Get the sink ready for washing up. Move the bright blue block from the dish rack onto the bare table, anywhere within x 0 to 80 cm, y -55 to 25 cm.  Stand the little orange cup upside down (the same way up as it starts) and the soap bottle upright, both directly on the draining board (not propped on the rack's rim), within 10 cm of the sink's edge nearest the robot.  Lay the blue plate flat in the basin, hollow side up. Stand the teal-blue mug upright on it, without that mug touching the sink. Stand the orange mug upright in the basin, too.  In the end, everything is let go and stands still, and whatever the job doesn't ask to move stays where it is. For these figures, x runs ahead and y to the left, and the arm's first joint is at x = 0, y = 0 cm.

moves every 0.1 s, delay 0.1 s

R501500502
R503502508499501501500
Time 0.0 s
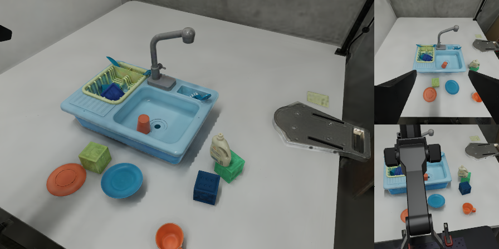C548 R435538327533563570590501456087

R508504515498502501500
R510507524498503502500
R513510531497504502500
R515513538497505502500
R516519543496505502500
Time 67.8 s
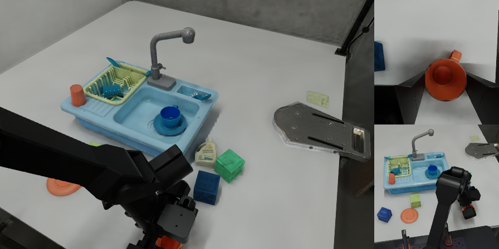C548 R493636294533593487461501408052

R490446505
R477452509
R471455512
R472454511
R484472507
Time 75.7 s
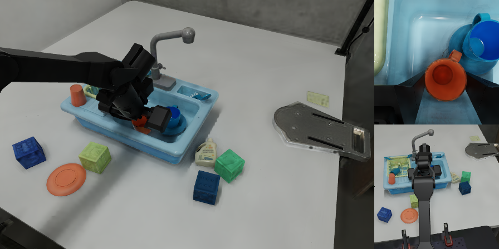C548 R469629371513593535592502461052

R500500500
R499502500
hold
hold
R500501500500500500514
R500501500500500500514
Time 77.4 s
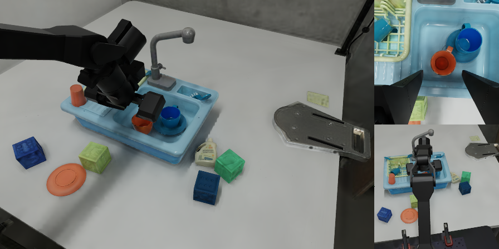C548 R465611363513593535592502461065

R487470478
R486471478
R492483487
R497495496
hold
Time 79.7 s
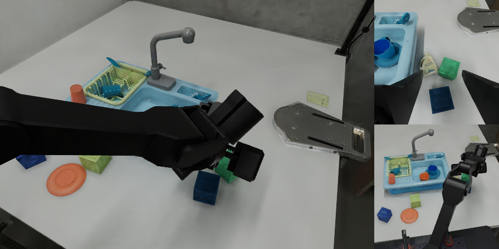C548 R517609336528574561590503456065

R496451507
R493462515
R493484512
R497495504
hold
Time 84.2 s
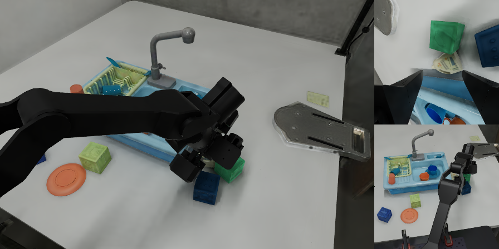C548 R515623345524584548439551440065

R501500499506506507500
R500500500503502503500
hold
hold
hold
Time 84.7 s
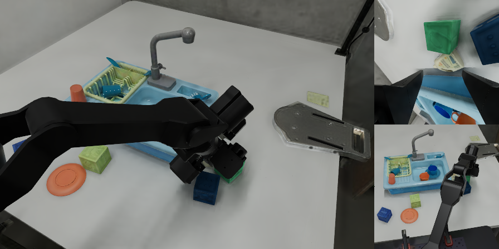C548 R515623345522583551433551446065

hold
R500500500500501500495
R500500501500500500495
R500500500500500500490
R501499500500500500490
R500500500500500500490
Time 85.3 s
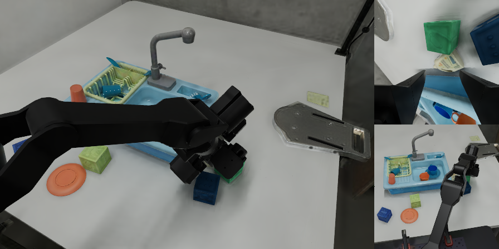C548 R515623345522583551432551446044

R499500501500500500490
R499501500500500500490
R500499500500500500490
R501499499500500500490
R500499500500500500490
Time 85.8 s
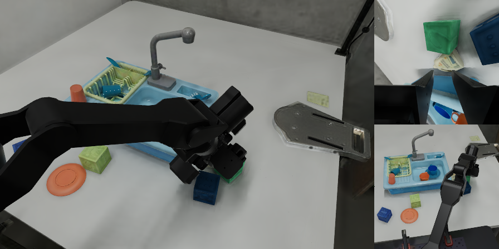C548 R515623345522583551432551446019

R500500500500500500490
R500501500500500500490
R500500500500500500495
R500500500500500500495
R500500500500500500496
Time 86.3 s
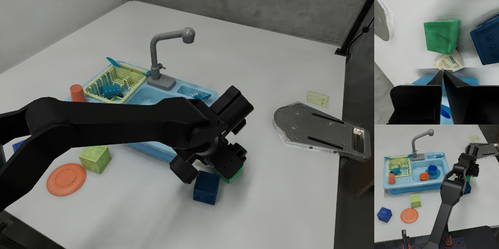C548 R515623345522583551432551446000

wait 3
R500502501500500500505
R500503501
R500504502
R501504502
R501504502
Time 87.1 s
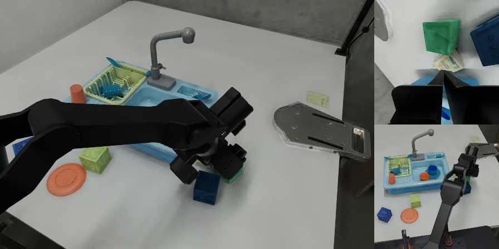C548 R515624345522583551433551446000

R501504502
R500505502
R500505501
R500505502
R500505501
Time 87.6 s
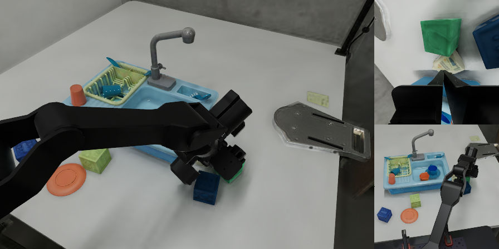C548 R515626346522583551433551446000

R500505502
R500505501
R500505502
R500505502
R500504502
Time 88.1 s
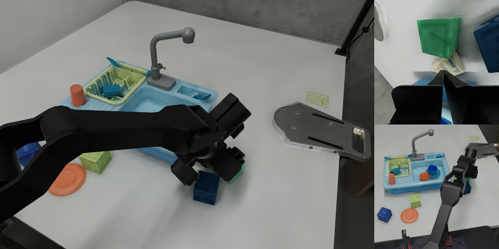C548 R515629347522583551433551446000

R500505502
R500505502
R500505502
R500505501
R500505501
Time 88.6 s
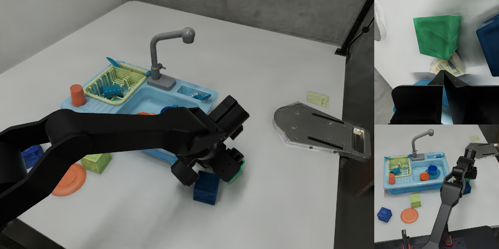C548 R515631348521583551433551446000

R500505502
R500505502
R500504502
R500505501
R500505501
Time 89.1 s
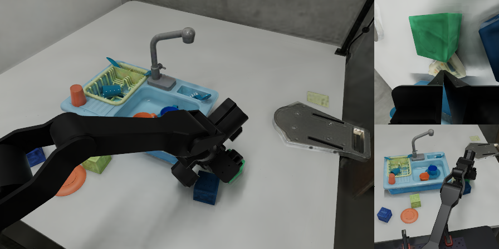C548 R515633348522583551433551446000

R501505500
R501504501
R500504501
R500505501
R500505501
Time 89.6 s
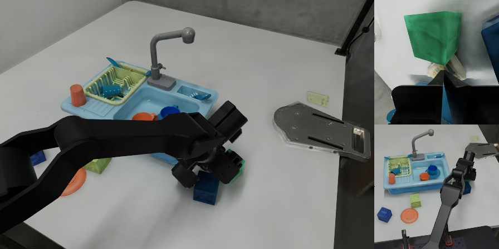C548 R515635349522583551433551446000

R500505500
R500502500
hold
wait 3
R500502501
R500503502
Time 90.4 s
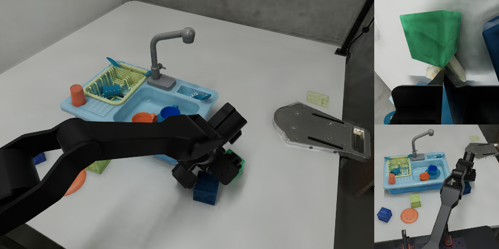C548 R516636349522583551433551446000

R500504502
R500503502
hold
R497502499
R495502497
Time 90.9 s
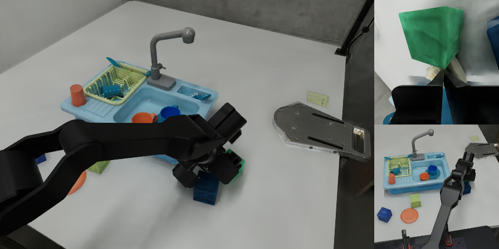C548 R516637350522583551433551446000

R494502496
R495503498
R495505499
R495504498
R494504498
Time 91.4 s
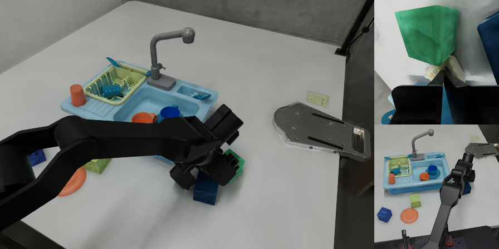C548 R514637349523582552433552447000

R494504498
R494503497
R493505497
R494504498
R494504498
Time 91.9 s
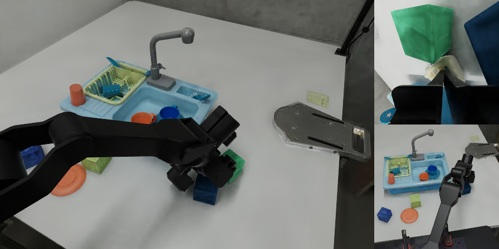C548 R513637348523582552433552447000

R494504497
R493504497
R494504497
R495504498
R496504499
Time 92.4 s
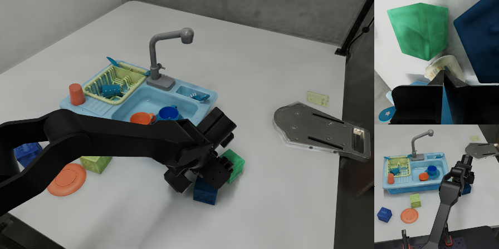C548 R511637347523582552433552447000

R497504500
R497504500
R500500500500500500500
R500500500
hold
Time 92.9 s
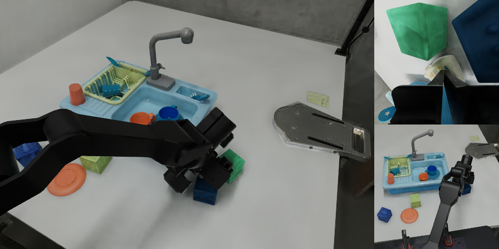C548 R511637347523582552433552447000

hold
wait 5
R497501497501498500500
R493501493503495500500
R491502492504495500500
R492502493504497500500
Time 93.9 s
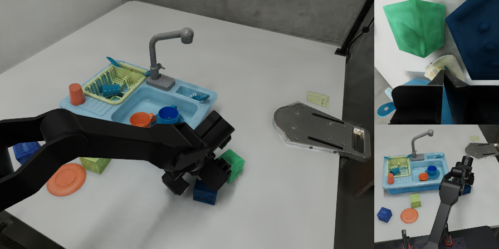C548 R509637346520580556436554446000

R494502495
R495502494
R494502495
R494501495
R495501496
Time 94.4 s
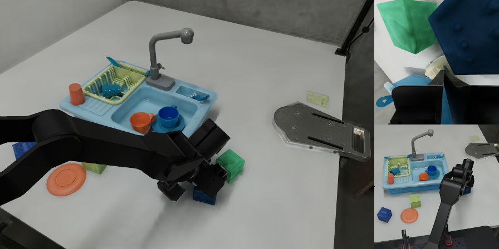C548 R506637343520579558437556446000

R496502496
R496501496
R496502496
R496501496
R497502496
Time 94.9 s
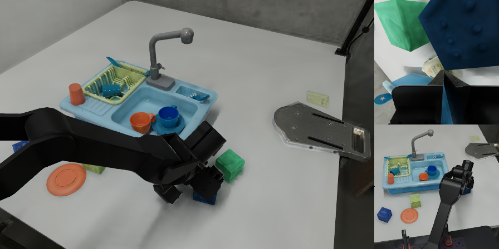C548 R504636342520579558437556446000

R497502496
R498501495
R496502495
R497502495
R497502495
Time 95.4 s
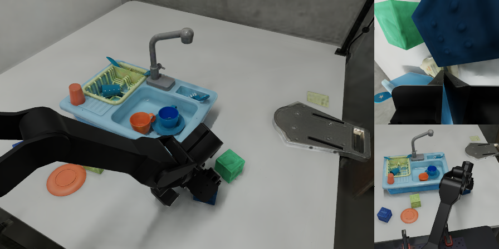C548 R503636341520579558436556447000

R498501495
R497501495
R498502495
R499501496
R499502498
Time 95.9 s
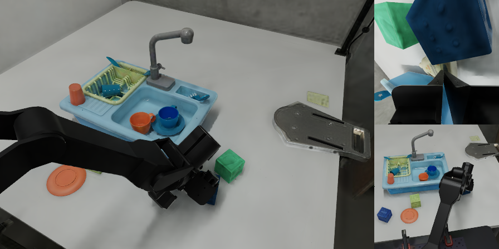C548 R501636339520579558436556447000

hold
R500502499
R500500500
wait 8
R499500497
R496500494
R495501491501500500500
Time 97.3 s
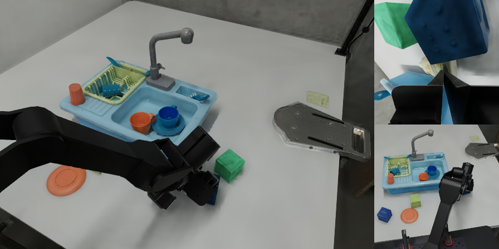C548 R501636338520579558436556447000

R495502491
R495501491500500499500
R494502491498500500500
R493502491
R493501492
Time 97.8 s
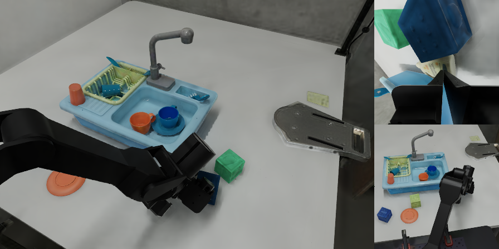C548 R498636334521579558437556446000

R492502490497501500500
R491502490496501500500
R491502490496500500500
R491501491497500500500
R492499491497500499500
